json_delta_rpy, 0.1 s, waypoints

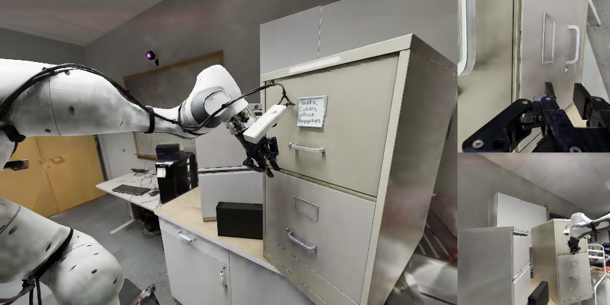R 425 -319 461, 36 -38 -85, -81 33 -49, 27. Camera -87 -498 652, 81 54 -23, 55 -84 -5

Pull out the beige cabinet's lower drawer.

{"arm": {"position": {"x": -18.1, "y": -34.3, "z": -109.5}, "rotation": {"roll": 2.6, "pitch": 0.7, "yaw": 0.1}, "grip": 0.49}}
